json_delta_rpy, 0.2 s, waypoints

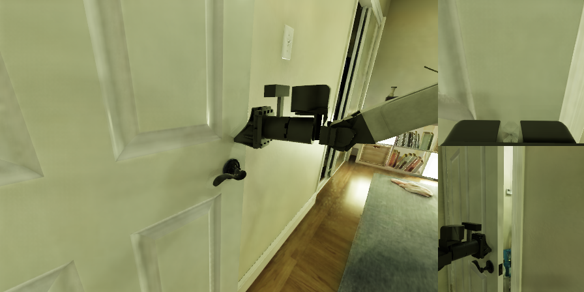R 665 55 178, 100 4 -6, 4 -100 -1, 0. Camera 396 446 315, 62 -72 -31, -75 -66 0

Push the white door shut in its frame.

{"arm": {"position": {"x": 28.5, "y": -6.1, "z": -23.9}, "rotation": {"roll": -0.9, "pitch": 1.8, "yaw": 1.0}}}
